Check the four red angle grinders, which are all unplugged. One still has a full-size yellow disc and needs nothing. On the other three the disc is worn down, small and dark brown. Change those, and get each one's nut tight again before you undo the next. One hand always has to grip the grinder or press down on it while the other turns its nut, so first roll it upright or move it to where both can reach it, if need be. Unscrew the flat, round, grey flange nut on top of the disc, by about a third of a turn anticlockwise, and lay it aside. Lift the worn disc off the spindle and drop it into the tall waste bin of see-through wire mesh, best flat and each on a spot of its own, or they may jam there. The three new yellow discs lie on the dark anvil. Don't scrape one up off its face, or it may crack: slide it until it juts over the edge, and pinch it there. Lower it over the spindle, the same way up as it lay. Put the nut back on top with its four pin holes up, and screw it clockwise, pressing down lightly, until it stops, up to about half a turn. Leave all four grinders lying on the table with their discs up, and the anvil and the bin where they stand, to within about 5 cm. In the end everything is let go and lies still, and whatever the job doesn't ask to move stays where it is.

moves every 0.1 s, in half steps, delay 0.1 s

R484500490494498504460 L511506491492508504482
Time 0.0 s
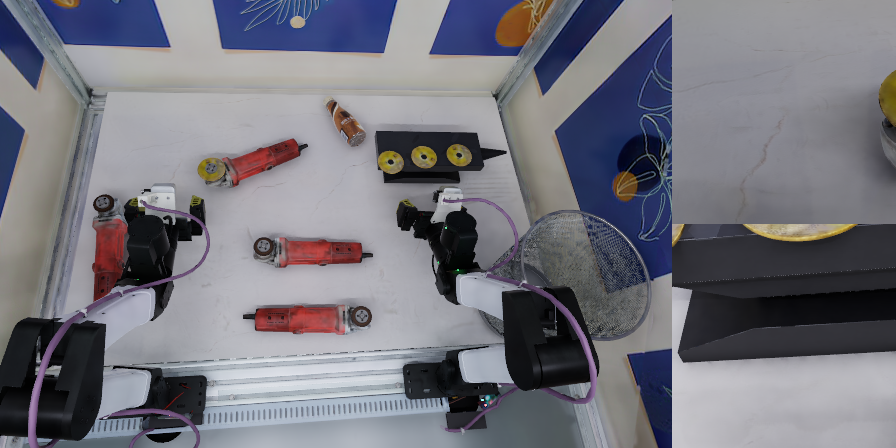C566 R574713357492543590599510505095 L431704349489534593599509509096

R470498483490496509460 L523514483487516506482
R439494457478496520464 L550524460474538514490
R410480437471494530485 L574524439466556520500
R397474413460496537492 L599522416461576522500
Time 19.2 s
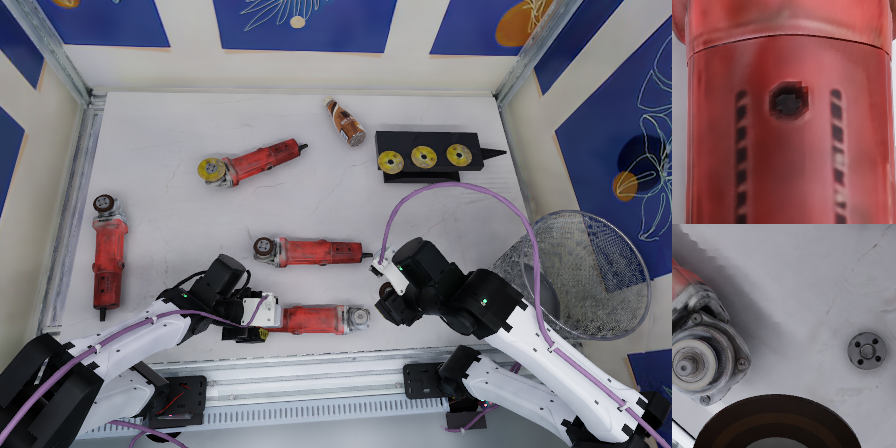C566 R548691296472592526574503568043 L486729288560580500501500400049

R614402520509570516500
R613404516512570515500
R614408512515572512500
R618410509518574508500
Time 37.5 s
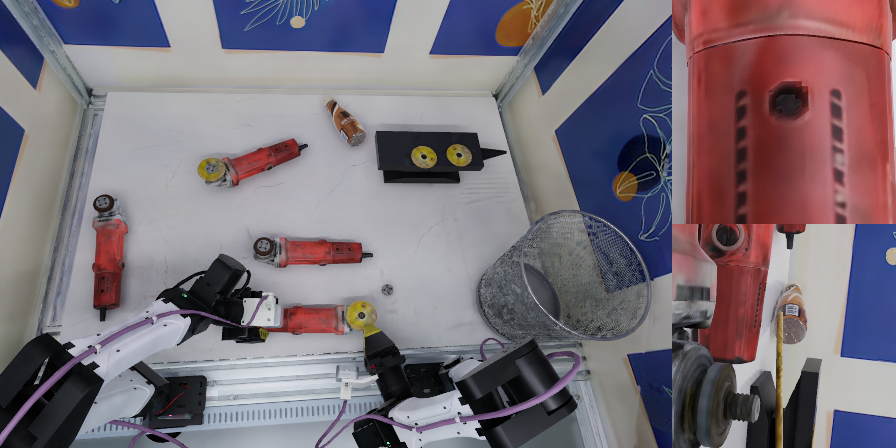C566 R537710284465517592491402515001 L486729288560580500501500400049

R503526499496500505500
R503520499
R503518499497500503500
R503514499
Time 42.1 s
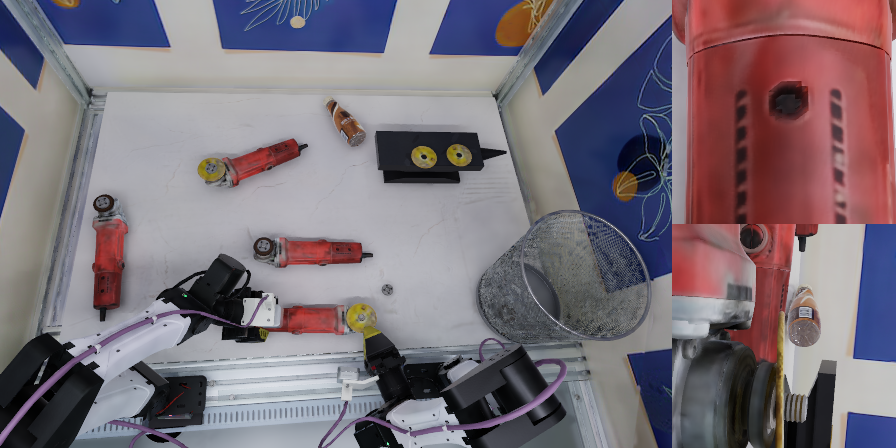C566 R538714284464518592493402516001 L486729288560580500500501400049

R496498501
R496496501
R496496501
R496496501
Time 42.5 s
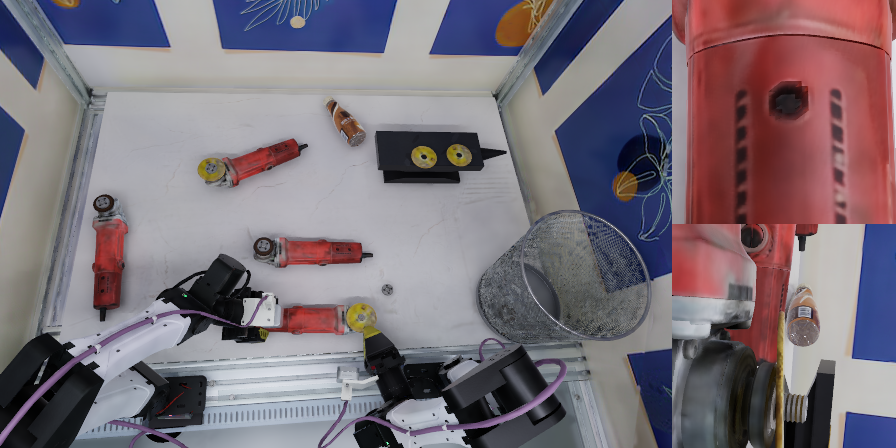C566 R538714284464518592492402516001 L486729288560580500500500400049

R496496499
R496496499501500504521
R496496499501500504521
R495492496502498505513
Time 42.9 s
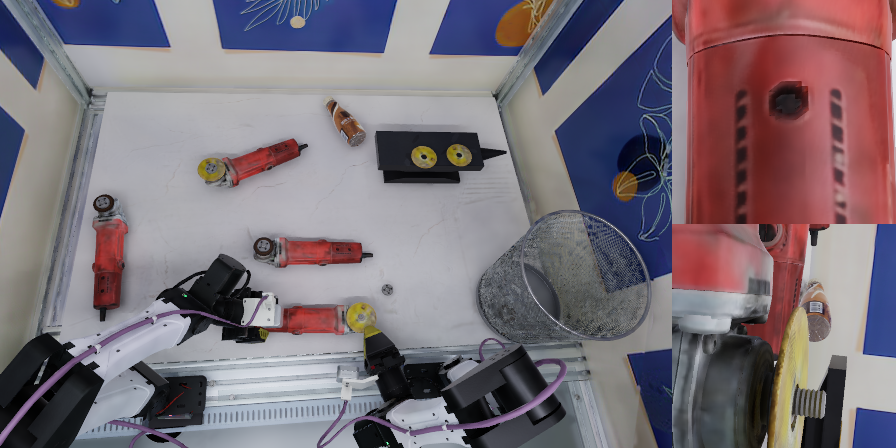C566 R539717284467523592492403521021 L486729288561580500501499400049

R494484492509494505500
R498480480511492504500
R502476469513490500500
R505462468515488501500
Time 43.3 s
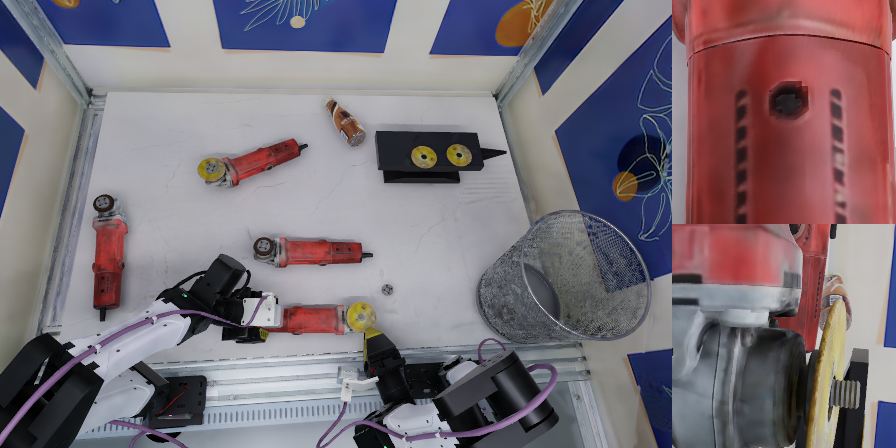C566 R539718281466524591494403523021 L486729288561580500501499400049

R511450474514486503500
R503430491508496501500
R494418500501506498500
R485402524480526497500
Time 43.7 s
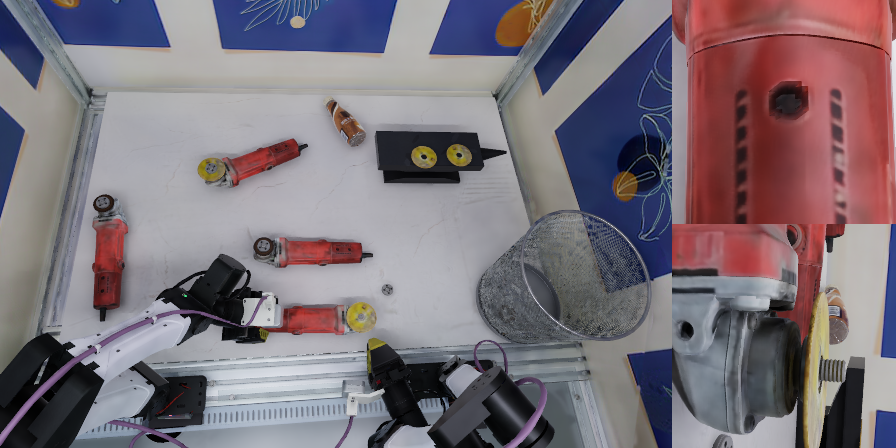C566 R539714277465525590498404526021 L486729288561580500501499400049

R487396549465540490500
R515412577455542476527
R541436588449534463527
R565482582441518456514
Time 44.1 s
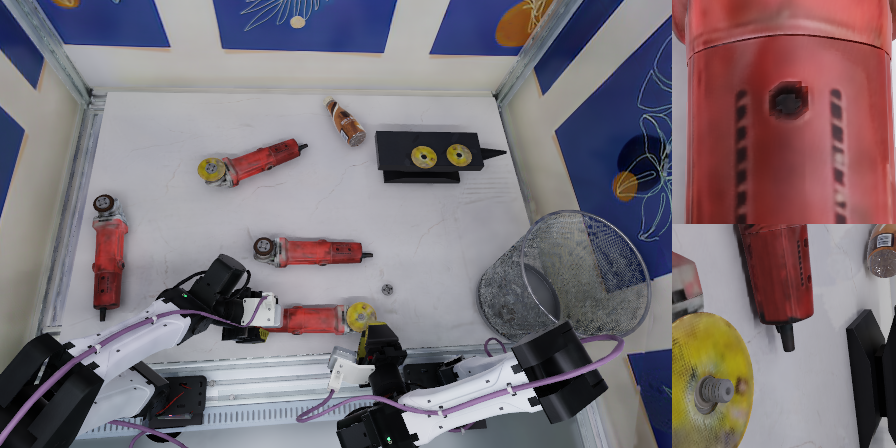C566 R538703285486548587515415550040 L486729288561580500501499400049

R566512567431506461500
R551542549426488474500
R535558540424478486500
R516568539429464503500
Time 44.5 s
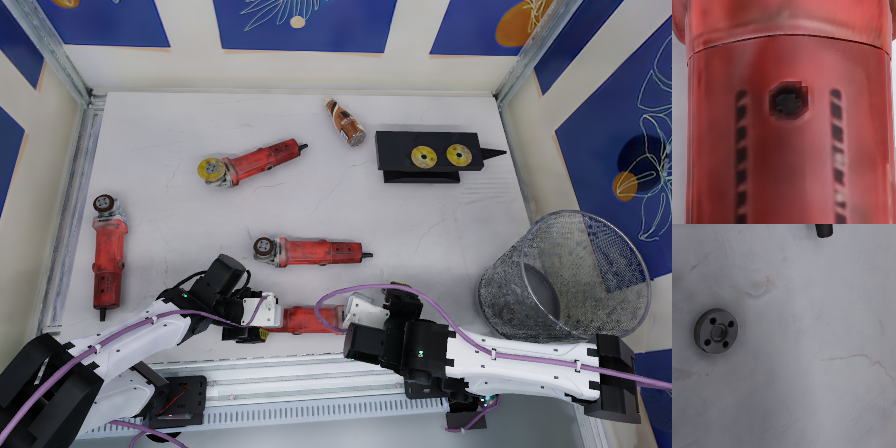C566 R551706297507578562517438577047 L486729288561580500501499400049

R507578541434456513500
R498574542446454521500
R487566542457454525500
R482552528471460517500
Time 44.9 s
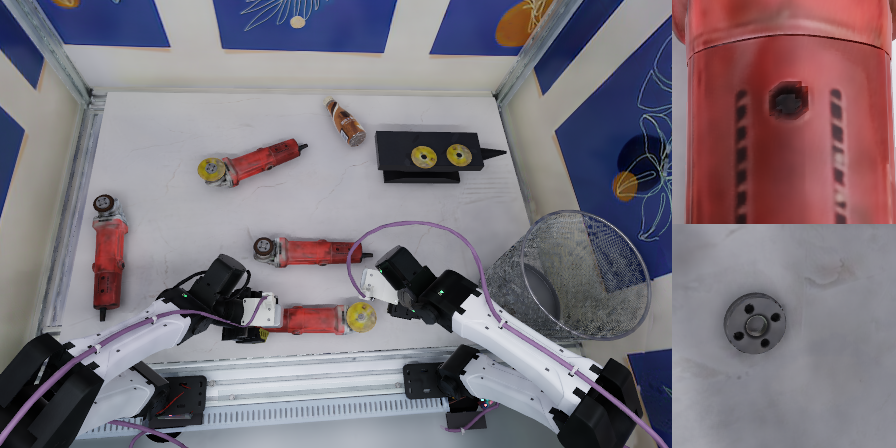C566 R557719306497596527515474595047 L486729288561580500501499400049

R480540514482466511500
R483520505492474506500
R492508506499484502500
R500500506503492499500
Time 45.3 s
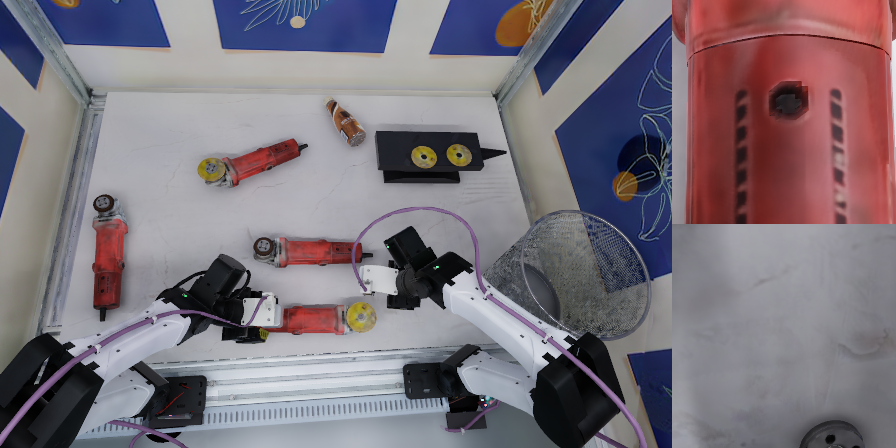C566 R554724307488598517504484599047 L486729288561580500501499400049

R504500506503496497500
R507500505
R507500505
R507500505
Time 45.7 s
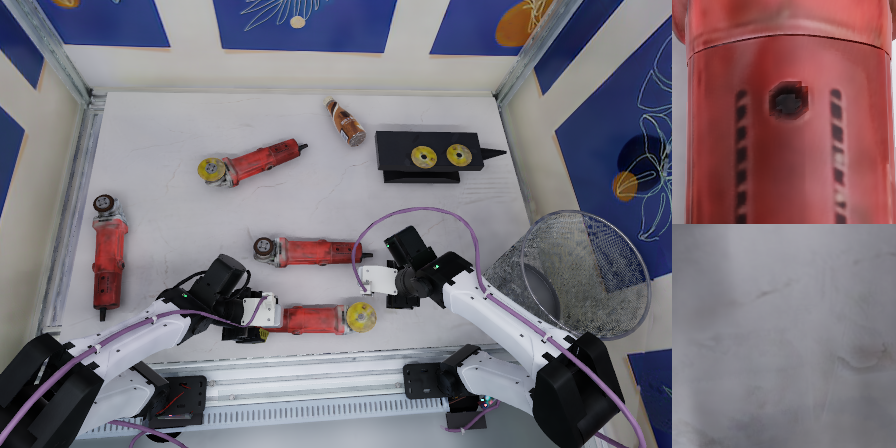C566 R554724307487598517502484599047 L486729288561580500501499400049

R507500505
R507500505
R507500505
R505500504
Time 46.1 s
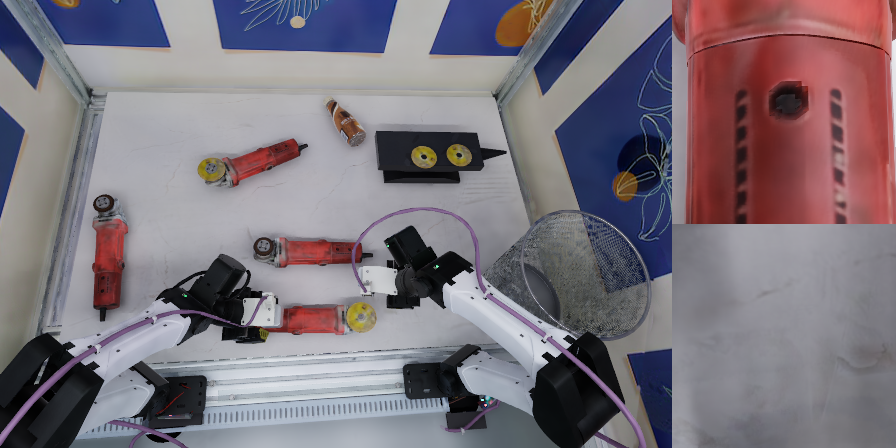C566 R554724307488598517502483599047 L486729288561580500501499400049

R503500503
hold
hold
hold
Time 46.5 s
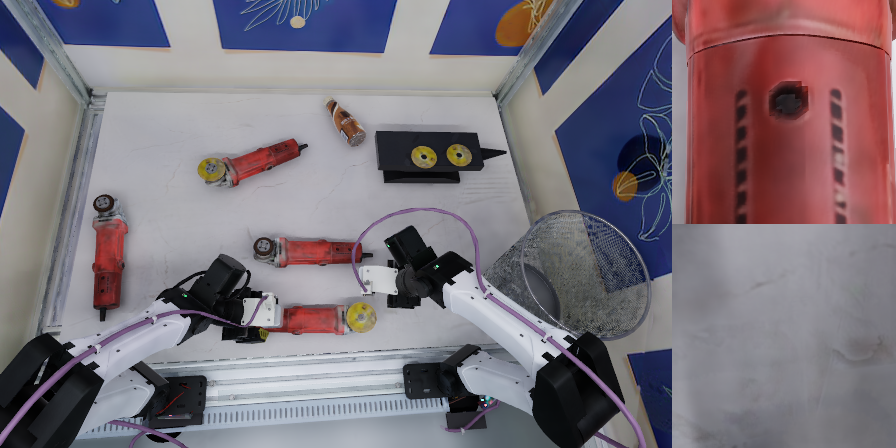C566 R555724307489598517502483598047 L486729288560580500501500400049

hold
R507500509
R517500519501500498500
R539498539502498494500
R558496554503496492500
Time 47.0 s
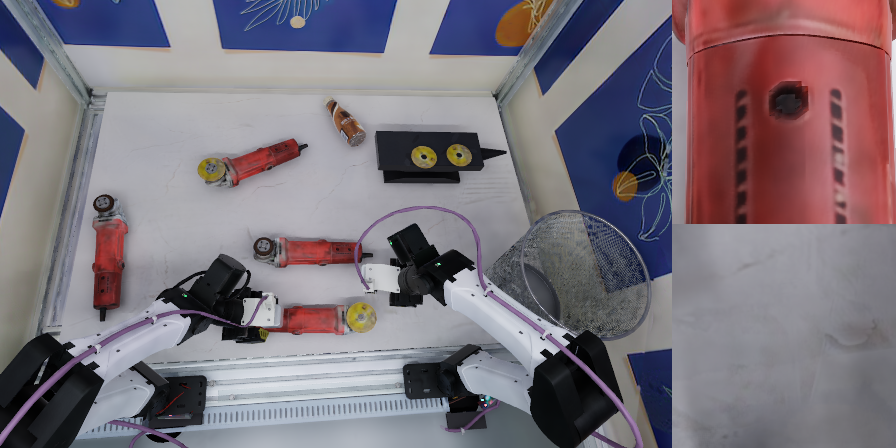C566 R558725309491598517503484599047 L486729288560580500501500400049

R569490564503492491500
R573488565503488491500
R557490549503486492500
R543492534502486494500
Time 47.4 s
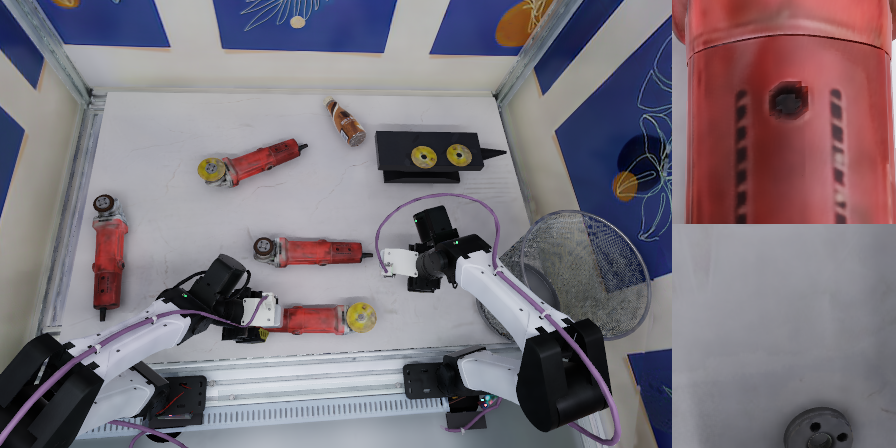C566 R571725319496599517505483598047 L486729288560580500501500400049

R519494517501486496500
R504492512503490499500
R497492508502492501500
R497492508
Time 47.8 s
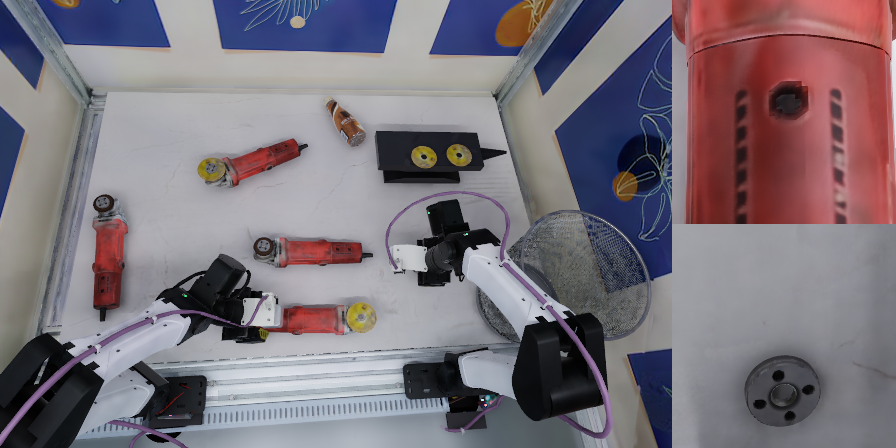C566 R574725320497599517500483599047 L486729288560580500501500400049

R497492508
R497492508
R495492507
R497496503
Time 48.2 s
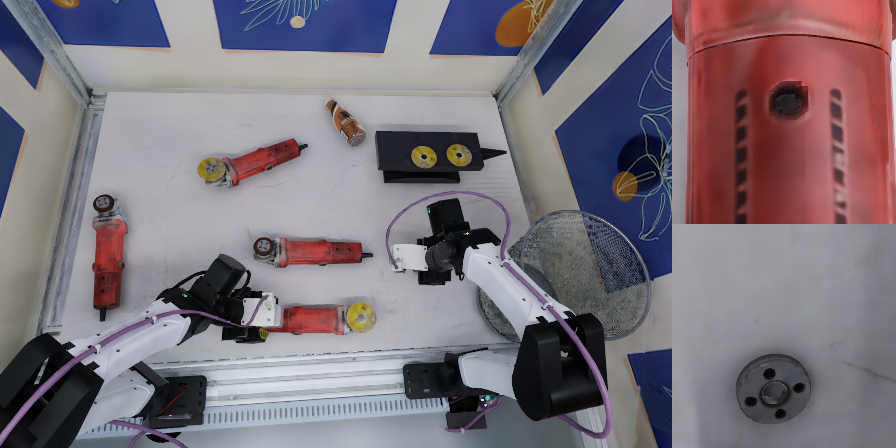C566 R574724321497598518499482598047 L486729288560580500501500400049

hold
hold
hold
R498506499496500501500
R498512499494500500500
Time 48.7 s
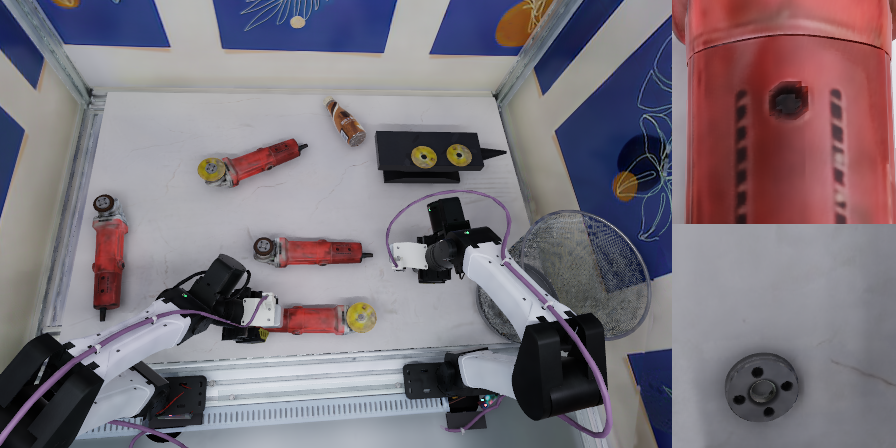C566 R573724322497598518499482598047 L486729288560580500501500400049

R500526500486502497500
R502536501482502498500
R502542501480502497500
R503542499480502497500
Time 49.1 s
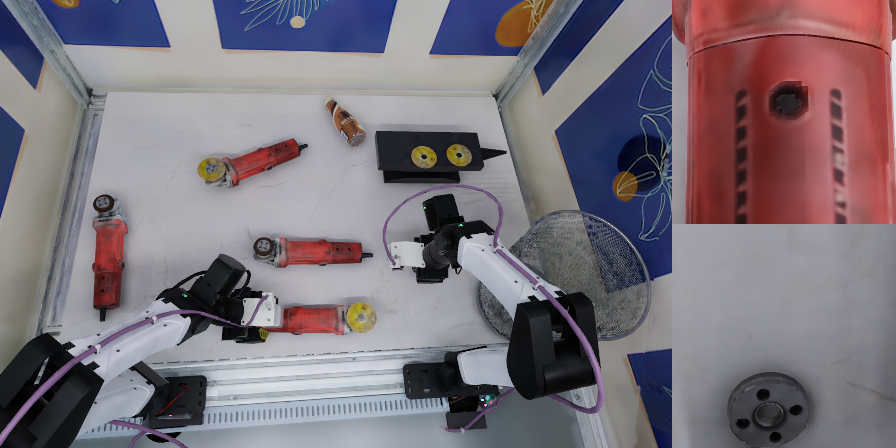C566 R574729322499600509499491600047 L486729288560580500501500400049

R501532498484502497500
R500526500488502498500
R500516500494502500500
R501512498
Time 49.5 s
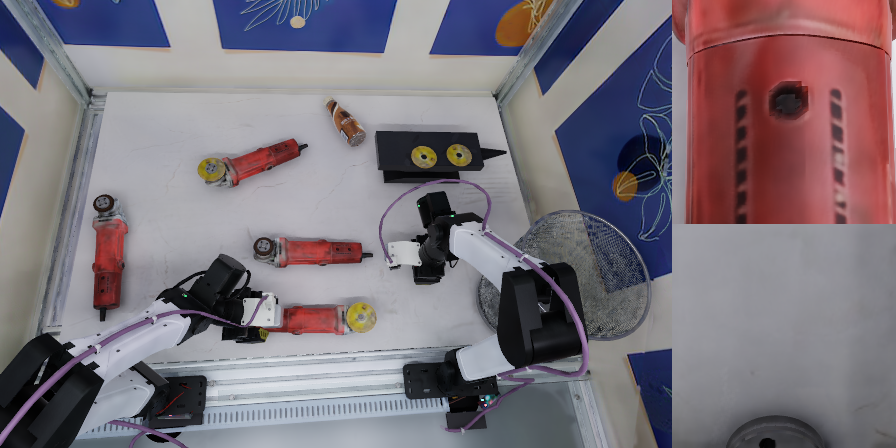C566 R574734322500600502499498600047 L486729288560580500501500400049

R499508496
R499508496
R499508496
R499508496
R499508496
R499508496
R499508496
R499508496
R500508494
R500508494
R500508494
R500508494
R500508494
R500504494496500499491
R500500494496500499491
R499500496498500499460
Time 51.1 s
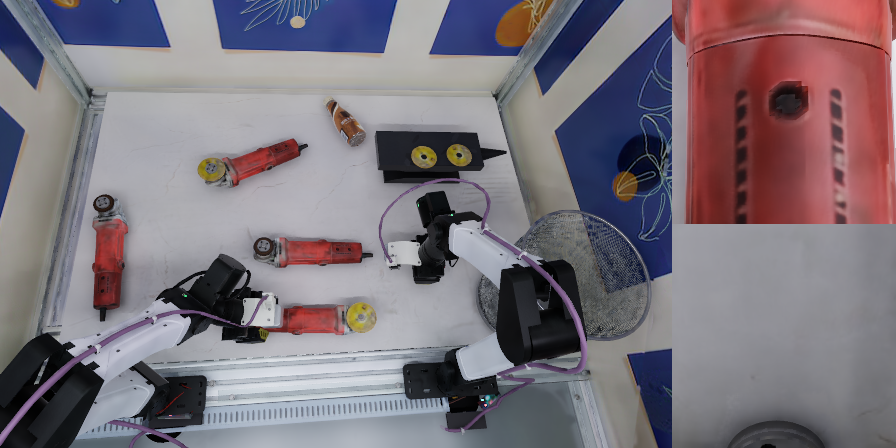C566 R574734322500600500499500600042 L486729288560580500501500400049

R499498502500500500461
R499498502500500500475
R499498502500500500475
R499498504501500498475
R499488504506500500490
R497478503510498501490
R478454497516484503490
R456432491522470503490
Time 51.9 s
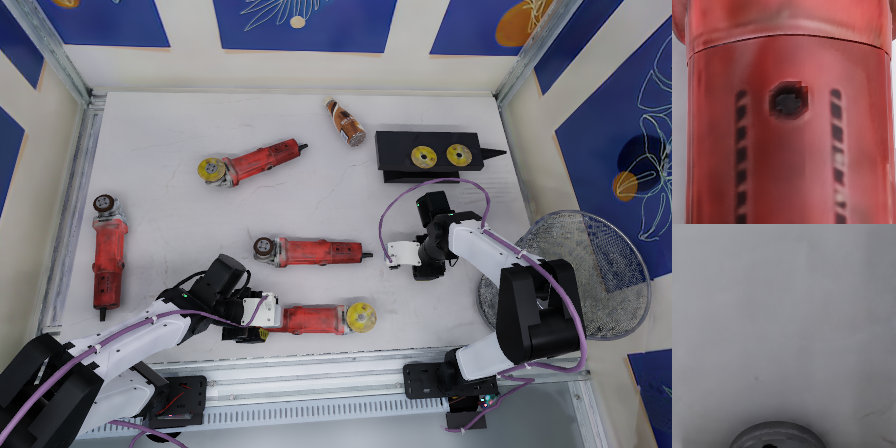C566 R574733322500600501499499600026 L486729288560580500501500400049

R420414468522442503490
R395410442515420501490
R391416411505406498490
R397414401504400495490
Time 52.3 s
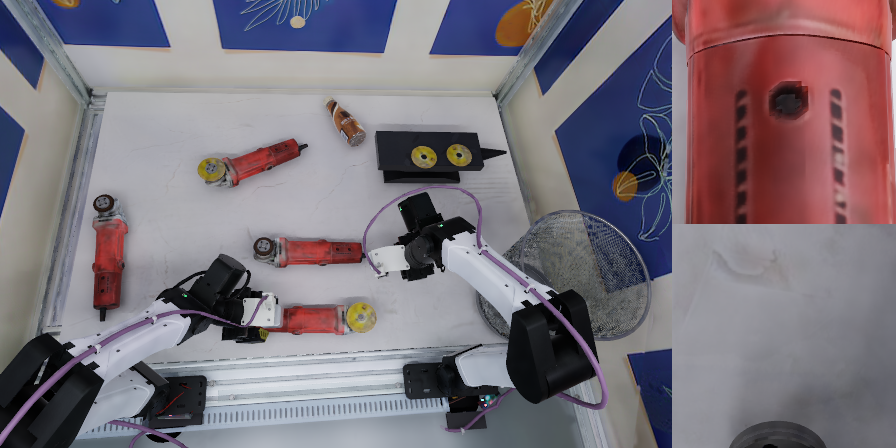C566 R557722318494599512464487592026 L486729288560580500501500400049

R411410391504400495490
R422408384506398496490
R450426389502412494490
R471444401501426492490
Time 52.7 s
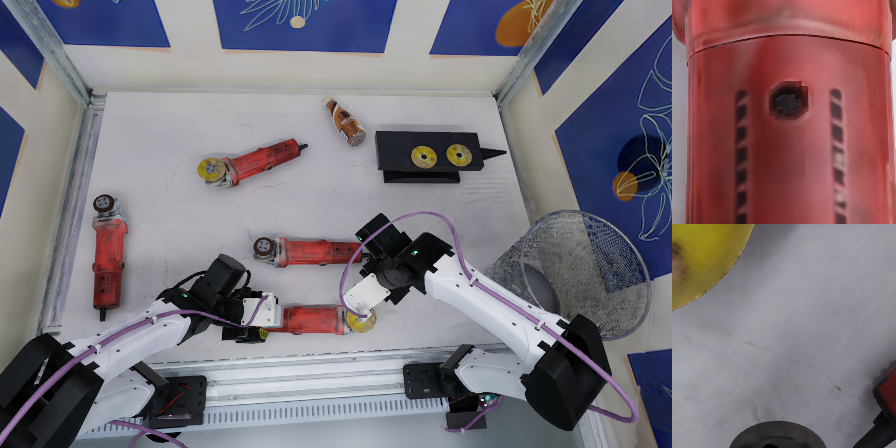C566 R539710303488599511422484561026 L486729288560580500501500400049

R492470425497450490490
R499486442495466490490
R503490461496478492490
R502494469496482492490
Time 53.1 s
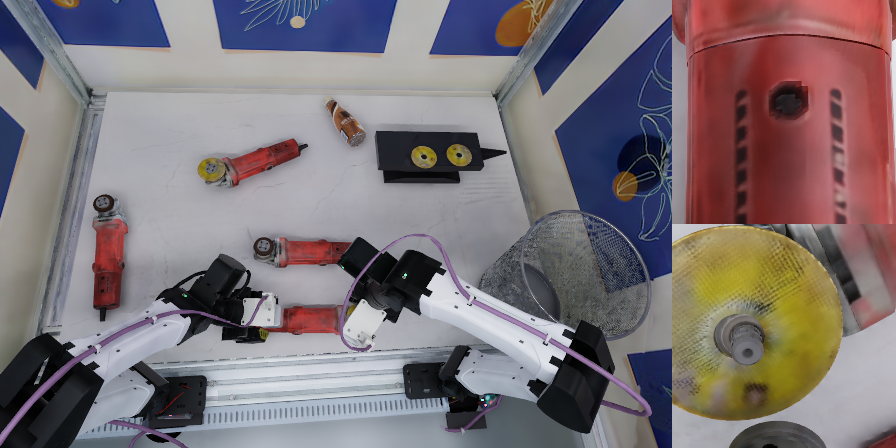C566 R536709294490599507411488543026 L486729288560580500501500400049

R505494474496486492490
R504496476496488492490
R505494479498490495490
R507492481498492495490
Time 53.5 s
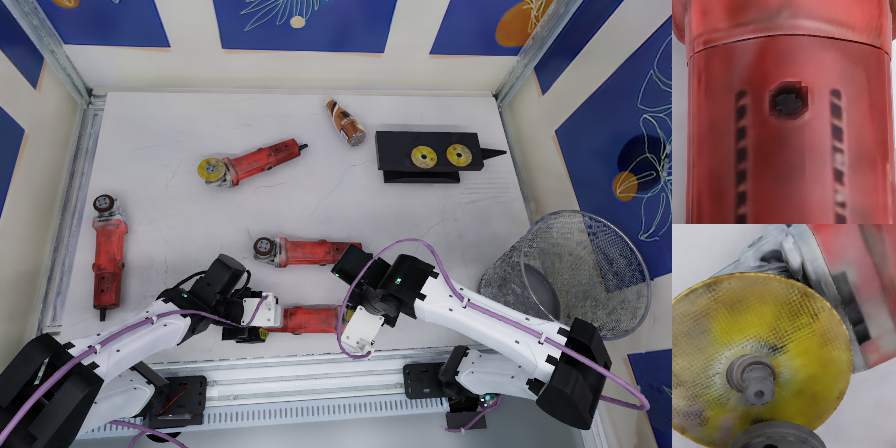C566 R535710292492600506409490540026 L486729288560580500501500400049

R509490486499494496490
R509490486499494496490
R510490489499494496490
R510490489499494496490
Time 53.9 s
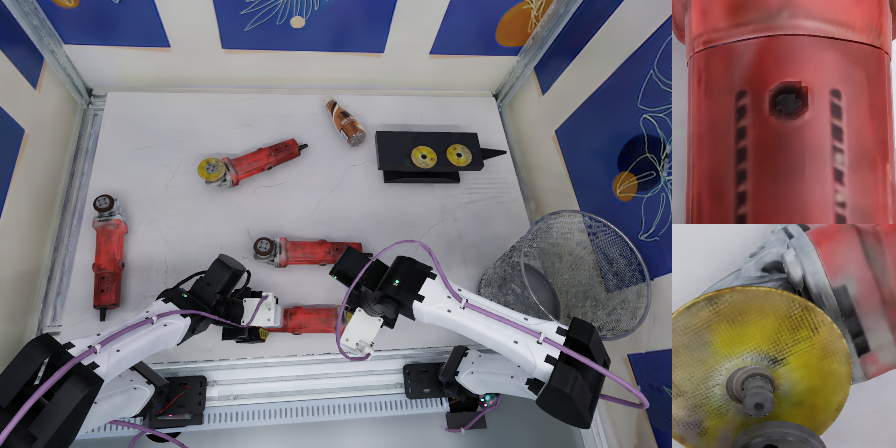C566 R535710292492600505408491539026 L486729288560580500501500400049

R510490491
R506490494
R505492498
R504494501
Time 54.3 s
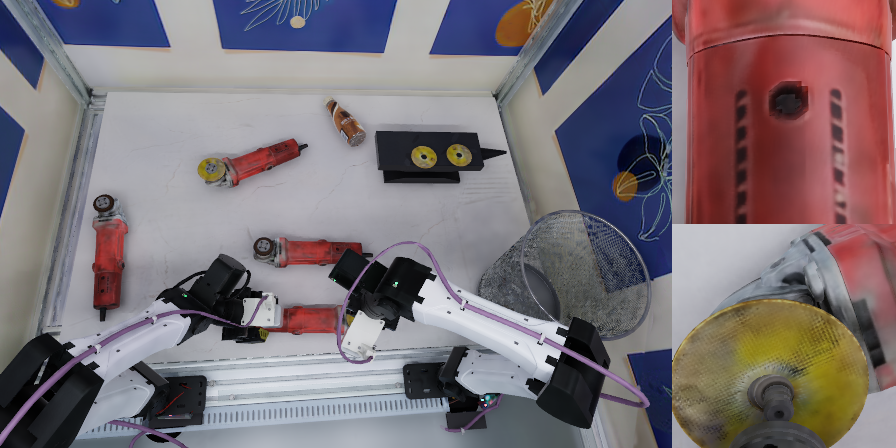C566 R536710290495600504407494537026 L486729288560580500501500400049

R501494503
R501494504
R499496504
R499498502
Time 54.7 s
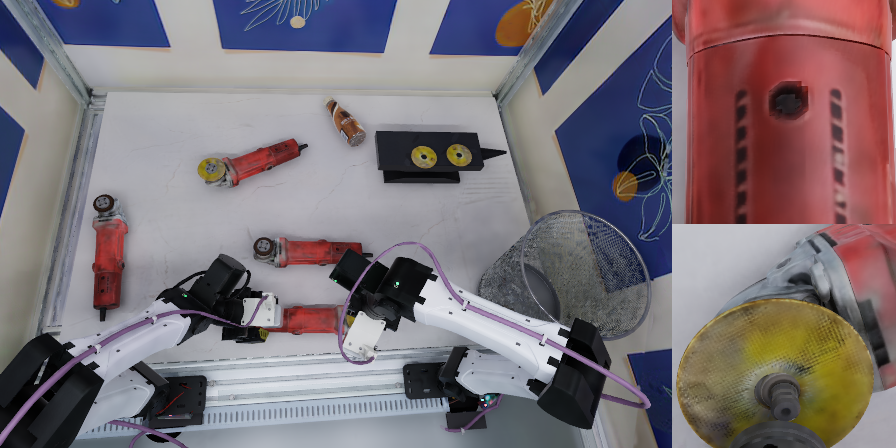C566 R536709290494600504407493536026 L486729288560580500501500400049

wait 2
R496506501498500499490
R492512497497498497490
R492516497494498494490
R492522497493498489490
R496526499493498489490
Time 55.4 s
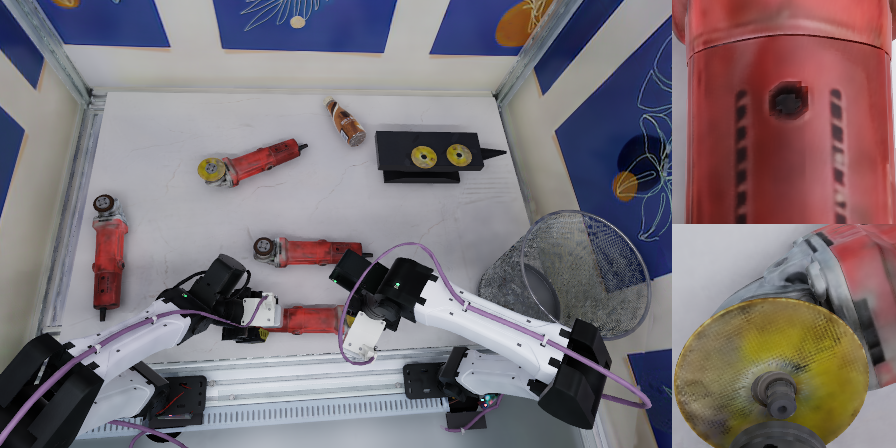C566 R536709290495600504407494536026 L486729288560580500501500400049

R499528496493500489490
R501526496493500489490
R501528498491500489490
R501524498493500489490
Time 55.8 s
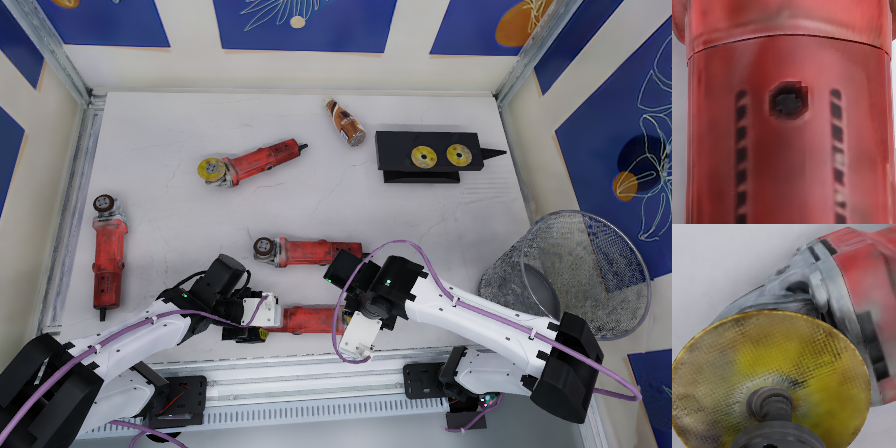C566 R536711290498600502406497535026 L486729288560580500501500400049

R501518498496500492490
R500514500
R498512499
R499512497
R499512497
R500512500
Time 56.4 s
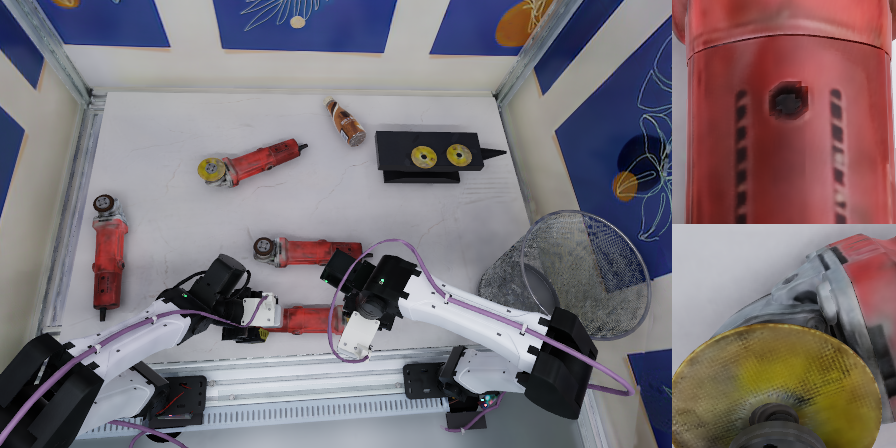C566 R536713290501600500406500535026 L486729288560580500501500400049

R500508500
R500506500
R500506500
R500506500
R499506502
R500504500
R500504500
R500504500
R500504500
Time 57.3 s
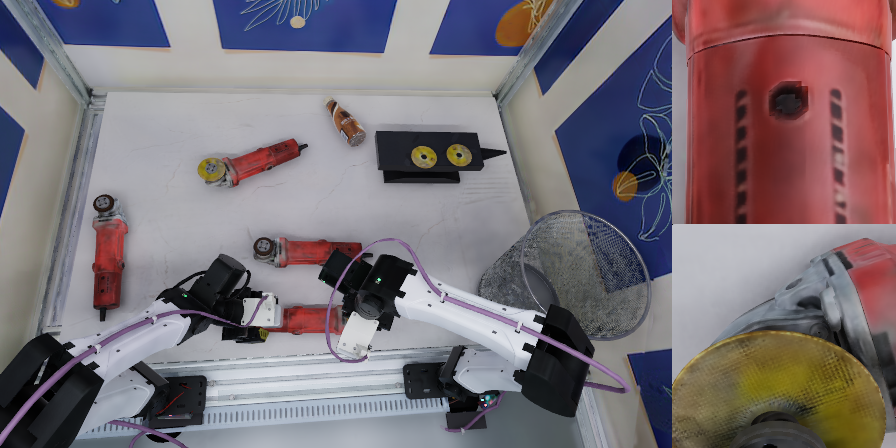C566 R536713289502600500406502535026 L486729288560580500501500400049

R500504500
R500504500
R500508500
R498510499499500502490
R498514499501512503490
R500516500501522503490
R502518501500556500490
R502518501500584500490
R503518499500616500490
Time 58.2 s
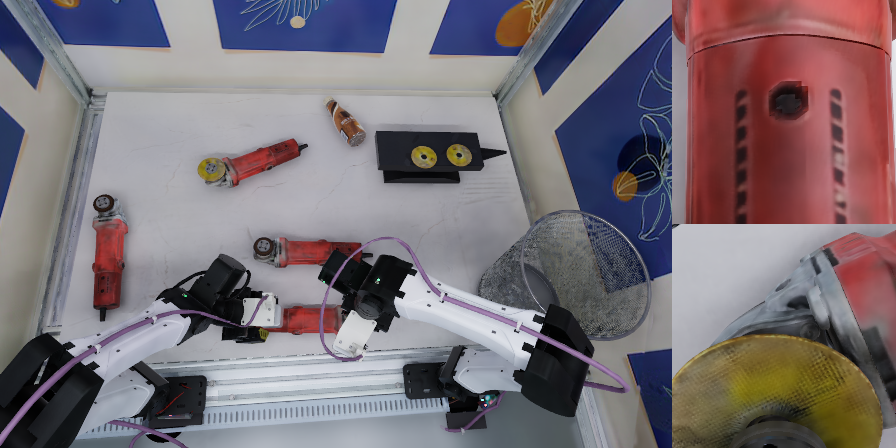C566 R535715289502600499414502551026 L486729288561580500501499400049

R502510501504638501490
R504510501502608501490
R504510501502570501490
R504510501502536501490
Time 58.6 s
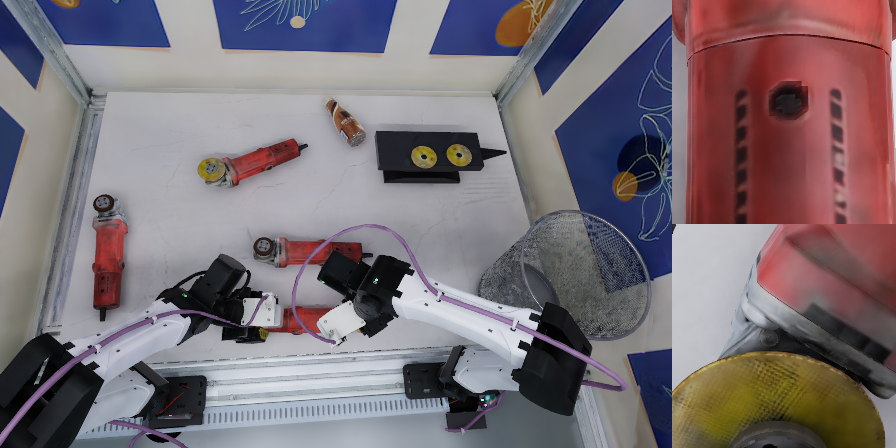C566 R535715289502600499451502587026 L486729288561580500501499400049

R504510501502520501490
R504510501502512501490
R504510501502508501490
R504510501
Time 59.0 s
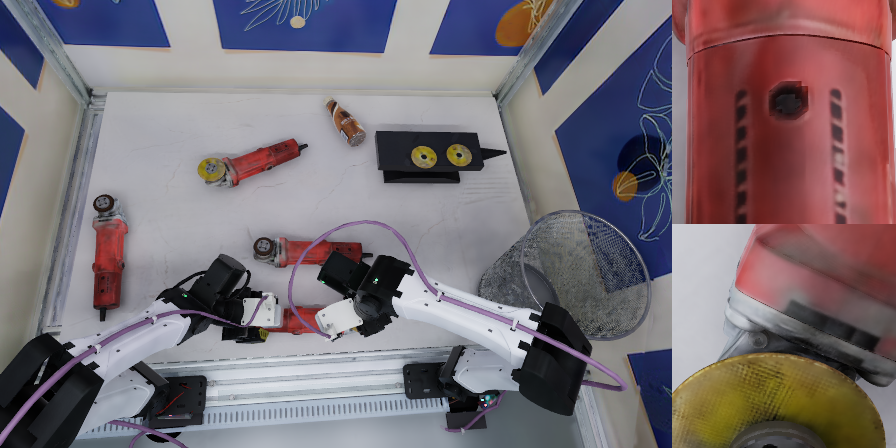C566 R535715289502600499457502590026 L486729288561580500501499400049

R504510501
R504510501
R504510501
R504510501
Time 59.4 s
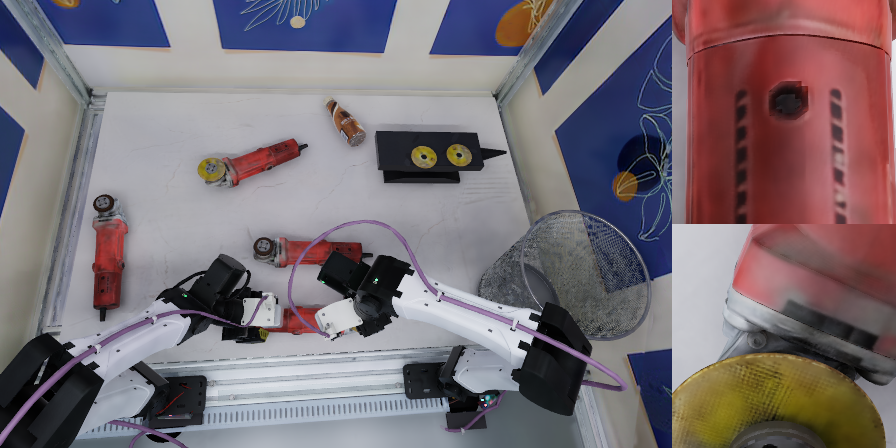C566 R535715289502600499458502591026 L486729288561580500501499400049

R504510501
R504510501
R504510501502516501490
R504510501502532501490
R504510501502560501490
R504512501502580501490
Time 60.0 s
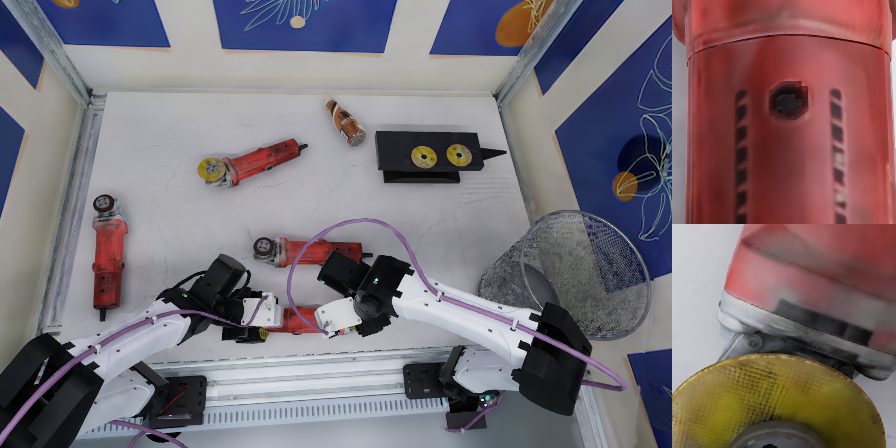C566 R535715289502600499466502594026 L486729288561580500501499400049

R504512499502600501490
R504512499502612501490
R504512499502620501490
R504512501502624501490
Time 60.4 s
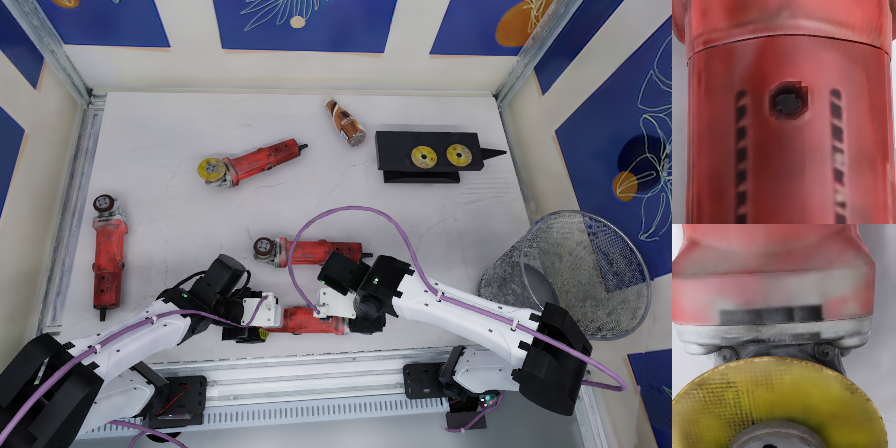C566 R535715288502600498518501598026 L486729288561580500501499400049

R504512501502624501490
R504510501502626501490
R504508501502626501490
R504508501502626501490
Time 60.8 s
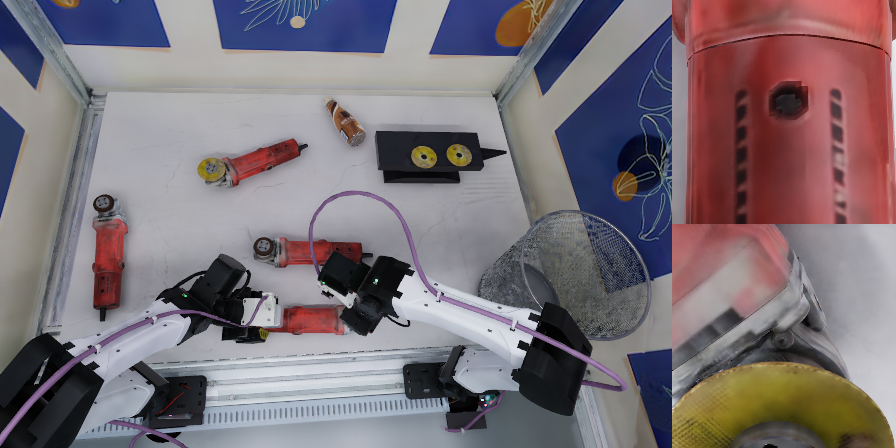C566 R535715288501600498570500571026 L486729288561580500501499400049

R504508499502626501490
R503508499503628499490
R504508499503628499490
R504508501503628499490
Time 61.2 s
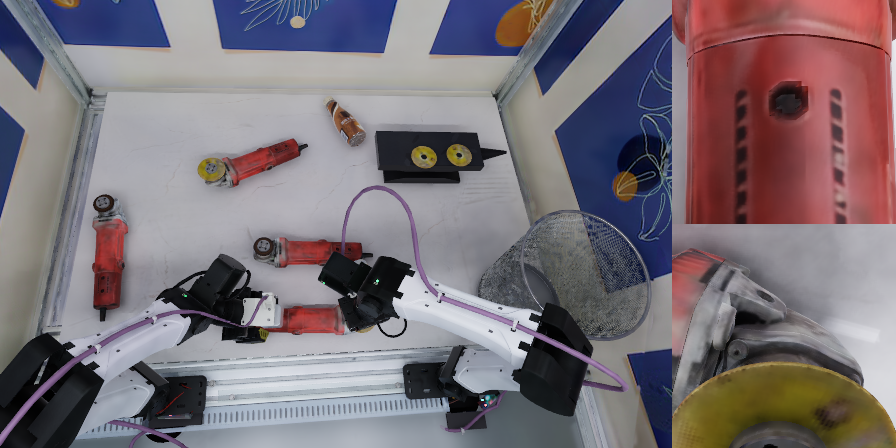C566 R535715288501600498598500519026 L486729288561580500501500400049

R504508501503618499490
R504508501503608499490
R504508501503594499490
R504506501503586499490
